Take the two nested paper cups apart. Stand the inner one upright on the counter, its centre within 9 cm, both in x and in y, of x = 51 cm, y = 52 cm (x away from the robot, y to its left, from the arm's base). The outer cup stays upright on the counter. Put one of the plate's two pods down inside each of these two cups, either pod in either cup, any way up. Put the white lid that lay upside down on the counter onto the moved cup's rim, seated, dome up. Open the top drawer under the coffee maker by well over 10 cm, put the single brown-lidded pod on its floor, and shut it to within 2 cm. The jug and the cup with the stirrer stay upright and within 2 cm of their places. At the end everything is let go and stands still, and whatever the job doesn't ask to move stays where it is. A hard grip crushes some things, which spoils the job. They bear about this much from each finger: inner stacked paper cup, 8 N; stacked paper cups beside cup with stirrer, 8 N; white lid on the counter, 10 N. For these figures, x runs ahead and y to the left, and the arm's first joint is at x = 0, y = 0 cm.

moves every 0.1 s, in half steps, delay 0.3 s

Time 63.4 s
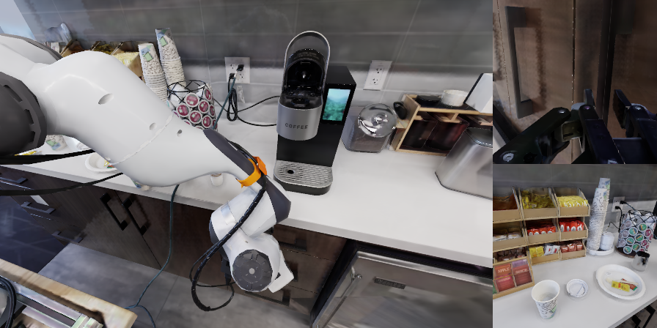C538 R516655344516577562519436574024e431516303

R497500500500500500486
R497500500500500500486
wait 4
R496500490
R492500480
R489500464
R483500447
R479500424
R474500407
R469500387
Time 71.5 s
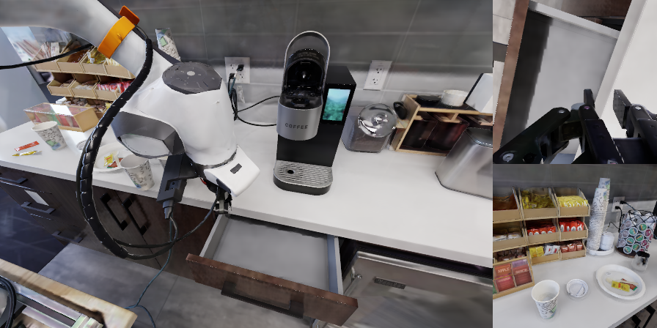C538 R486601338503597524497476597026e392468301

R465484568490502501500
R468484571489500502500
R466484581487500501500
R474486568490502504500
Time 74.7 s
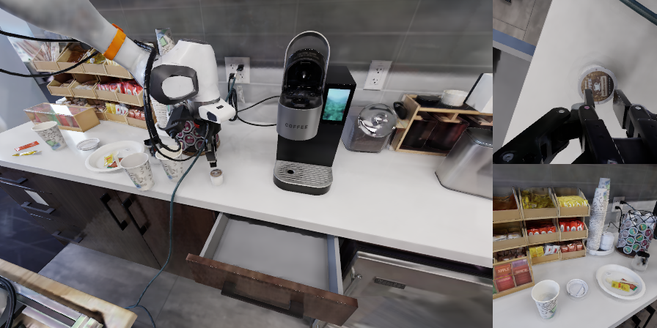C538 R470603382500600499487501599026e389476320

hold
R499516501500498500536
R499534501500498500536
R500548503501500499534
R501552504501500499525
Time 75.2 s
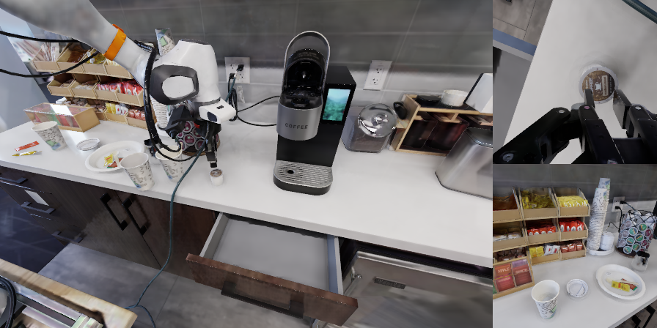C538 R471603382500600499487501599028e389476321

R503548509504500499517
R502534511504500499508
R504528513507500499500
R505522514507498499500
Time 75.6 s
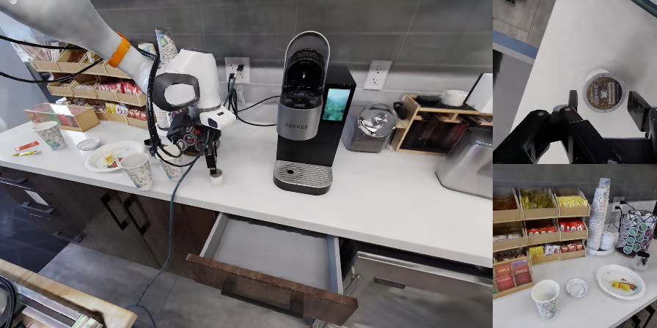C538 R470609381499600497487503599062e390478323

R505522514507498499500
R507524513507498499500
R507526513507498499500
R505526512507498499500
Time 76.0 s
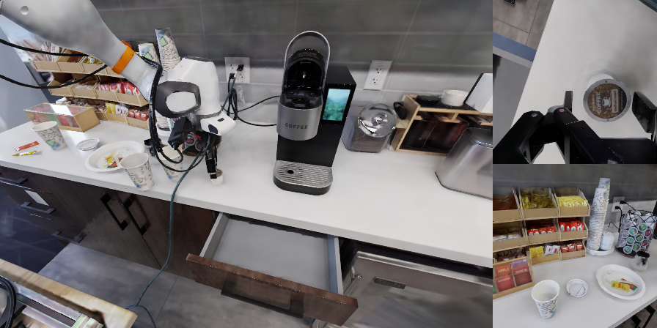C538 R470612381499600497488503599062e391480324

R505520512507498499500
R507512510507498499500
R507508510507498499500
R507504510507498499500
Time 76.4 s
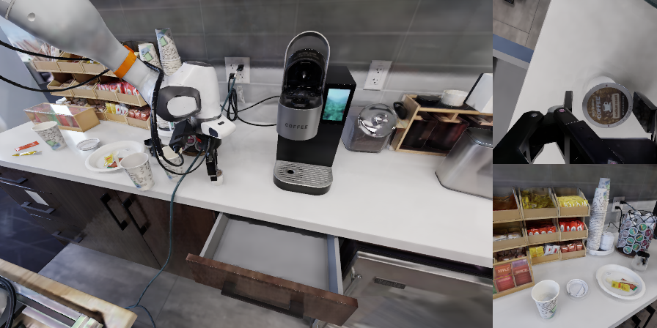C538 R470615381499600496488504599062e392481325

R507504510507498499500
R507506510507498499500
R504506507506498500500
R503504503
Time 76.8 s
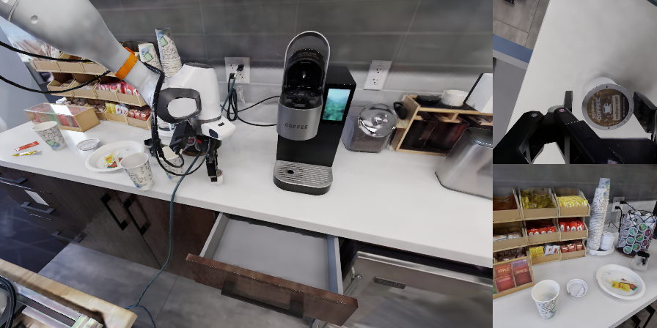C538 R470615381499600497488503599062e392481326

hold
hold
hold
R499500501500500500460
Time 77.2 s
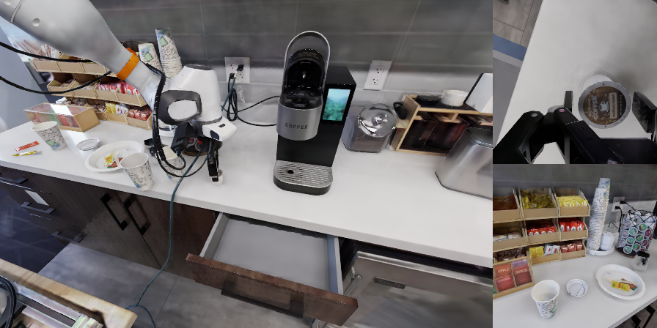C538 R471616382500600499487501599062e393482326

R499500501500500500460
R500500500500500500460
R500500500500500500460
R499500499500500500460
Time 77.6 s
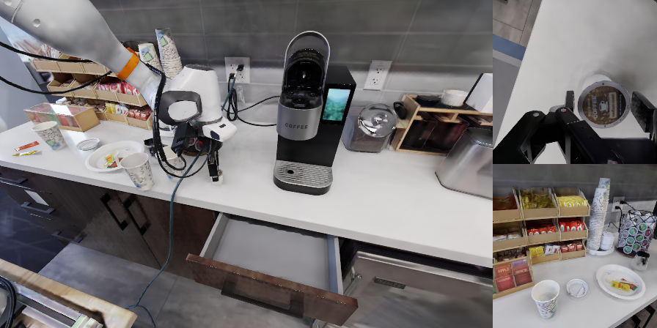C538 R471616382500600499487500599050e393482325

R499500499500500500460
R499500499500500500460
hold
hold
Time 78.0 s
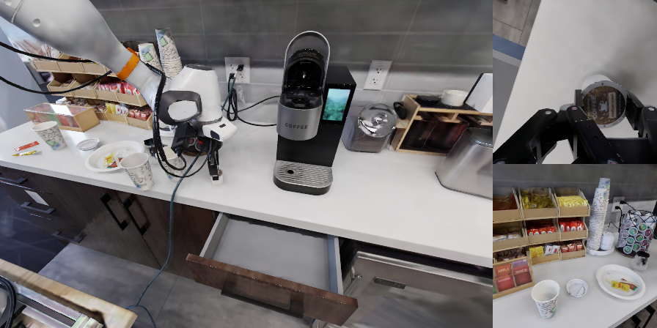C538 R471616383500600500487500599044e393482325

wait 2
R505456490500494500490
R508412482500486500490
R526386454500480500490
R538374426499476501490
R546406405496478501490
R546446397496480501490
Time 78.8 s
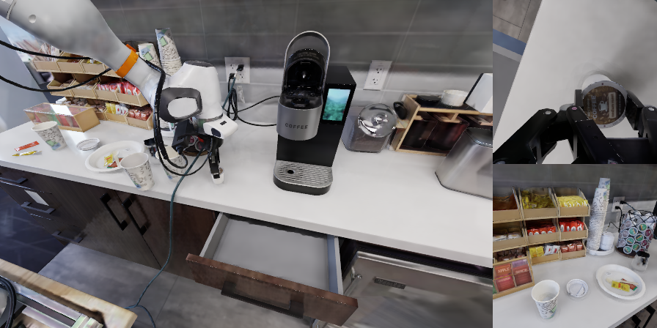C538 R472612383500600501483499599044e392480324

R542480395493482501490
R521496423493486501490
R521500429493486501490
R527498429493486501490
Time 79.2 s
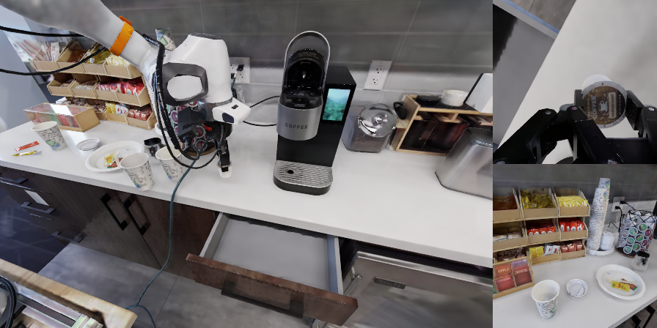C538 R481599372501600503474497596044e392475316

R537498419493484501490
R529498432493488501490
R532500429493488501490
R536504428493486501490
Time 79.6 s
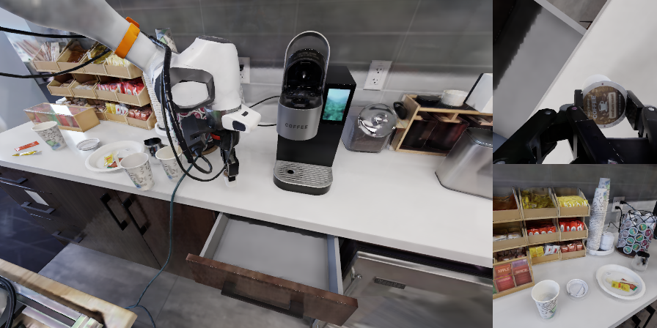C538 R487600362500600502467498594044e394474313

R542506419494486503490
R535504438494490503490
R540504438496488501490
R545506436496486501490
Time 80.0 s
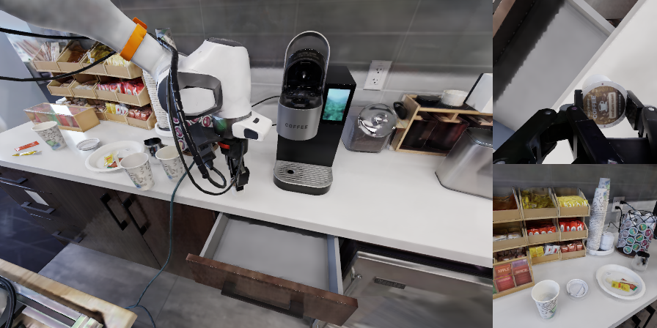C538 R492600352500600502462498592044e397475311

R552510430496484501490
R541508448496490501490
R540526452497492503490
R537544457497490503490
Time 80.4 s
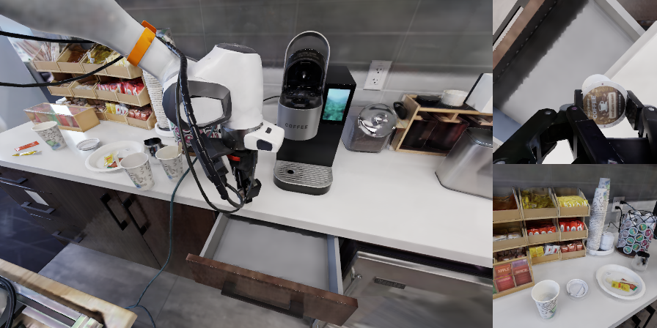C538 R498601342501600501456499590044e400476308

R540560458497490503490
R534578469499492501490
R527590483
R521598494
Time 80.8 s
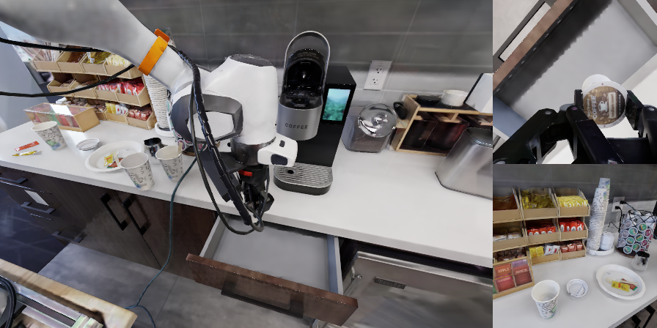C538 R503605333500600500451500587044e404478307

R518570502
R515570505
R517572506
R514582506
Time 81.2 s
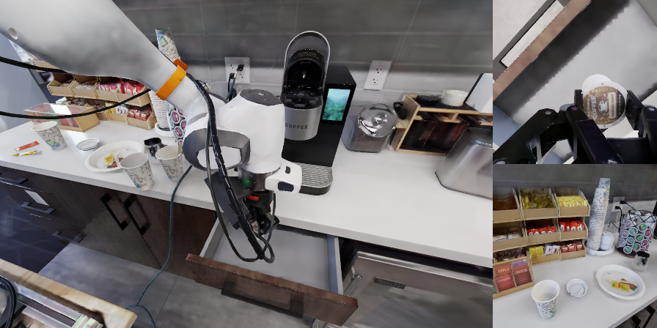C538 R505618329499600500449500586044e410485309

R514564503
R514570503
R515576505
R515584505
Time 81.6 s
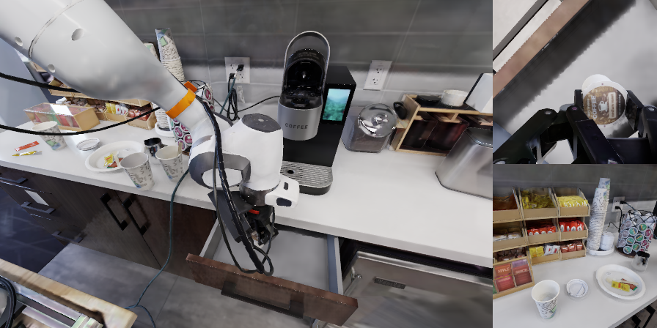C538 R505630329499600499449500586044e415491311

R515564505
R515562505
R517556506
R515552508
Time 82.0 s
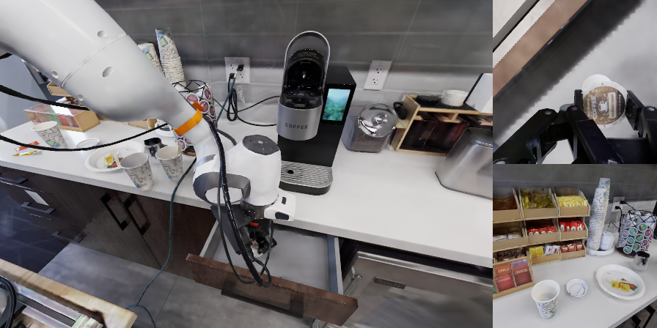C538 R505640329499600499449500586044e419497312

R514540506
R513536505
R513530505
R513526505
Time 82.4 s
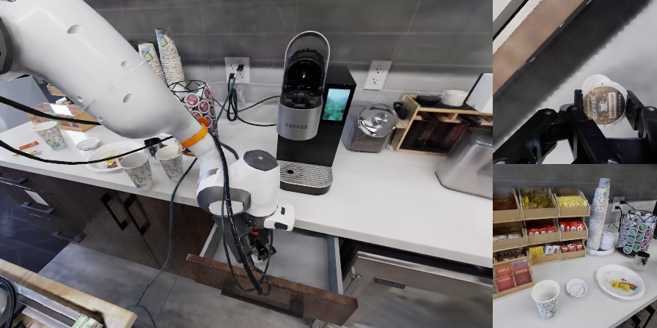C538 R505648329499600499449500586044e422503313

R513524505
R513524505
R511522506
R511522506
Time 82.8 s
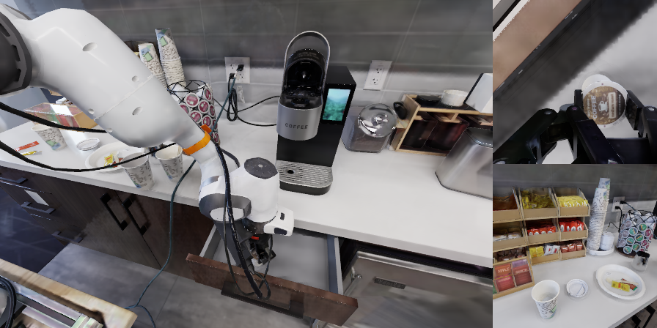C538 R505653329499600499449500586044e424507313

R511520506
R511514506
R510508505
R510504505
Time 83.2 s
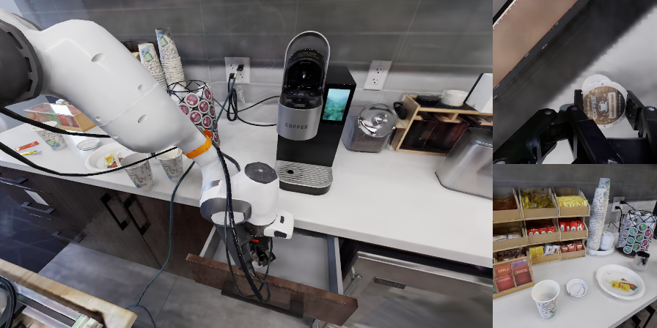C538 R506656329499600499449500586044e425509314

R510500505
R510500505
R510500505
R508502503
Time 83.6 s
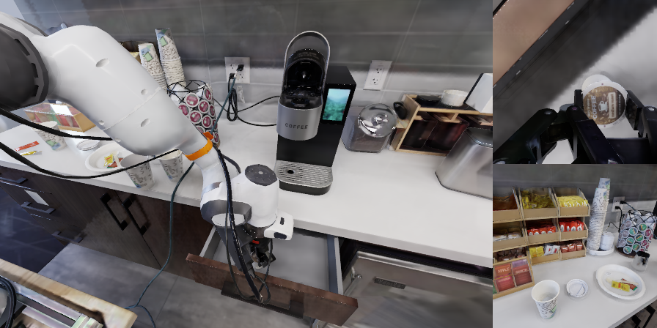C538 R506657329499600499449500586044e425510314

R504502502
hold
hold
hold
hold
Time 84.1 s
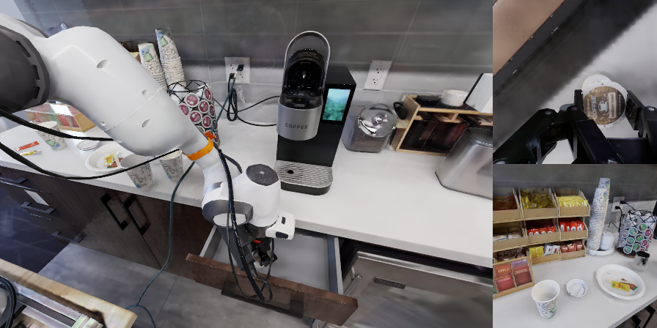C538 R507657330500600500449500586044e425511313

hold
R500500500500500500514
R500500500500500500510
R500500500500500500510
R500500500500500500506
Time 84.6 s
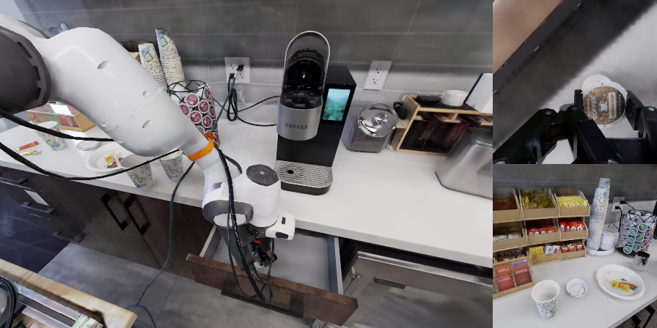C538 R507657330500600500449500586044e425511313

hold
hold
hold
hold
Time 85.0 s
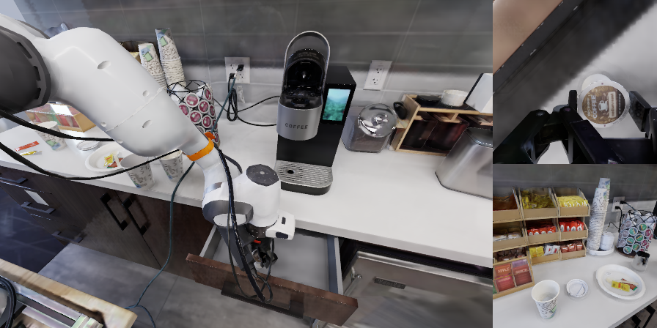C538 R507657330500600500449500586054e425509313

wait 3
R499452499
R499404499
R496380496503512506500
R485372490507522513500
R472386485511536520500
R465404483512544524500
R463422477513548526500
R463432477513550526500
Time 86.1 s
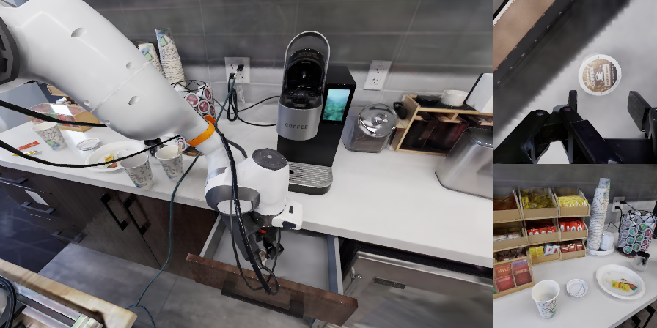C538 R511642331498600504455496589054e423503311

R460442475513552526500
R456448473515552527500
R451456471515552527500
R450462470515552527500
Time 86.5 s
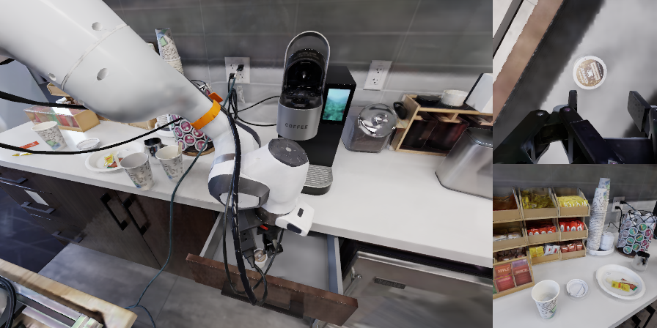C538 R509634328491599512475486596054e422497306

R446468468515552527500
R443472468516552529500
R439476467516550529500
R436478464516550529500
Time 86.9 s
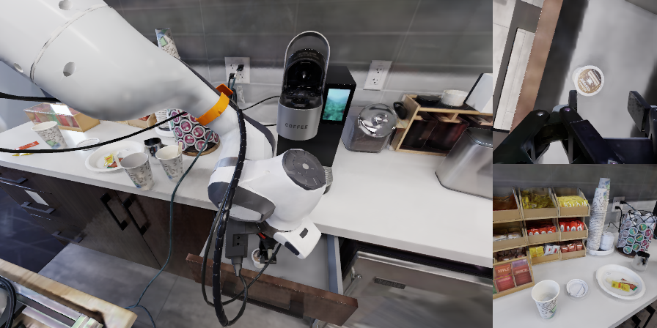C538 R507629324484596524501476597054e422495301

R435478462516552529500
R433478461516552529500
R433478461516552529500
R433478461516550529500
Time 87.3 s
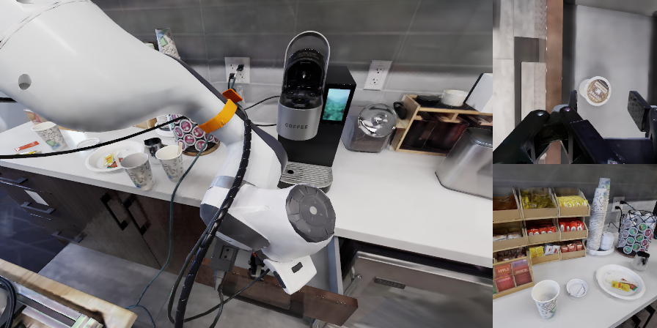C538 R502629317481590538530468590054e422493295

R435480465517550527500
R439484470519552529500
R443490477517552530500
R447496481517552530500
